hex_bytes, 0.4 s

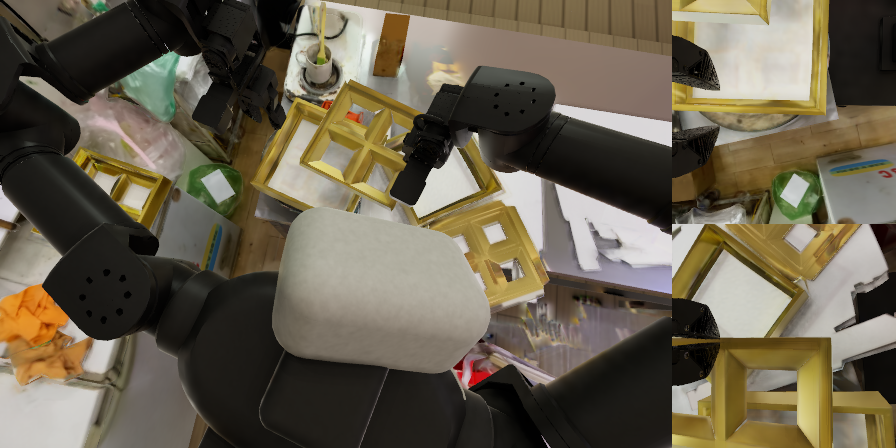R 178 662 281, 7 99 14, -88 0 47, 2. L -155 646 374, 0 100 0, -91 0 41, 35. Camera 911, 0 98 21, 100 0 0

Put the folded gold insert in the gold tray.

9DEB878017F884376DFFF8008008008008008009B5
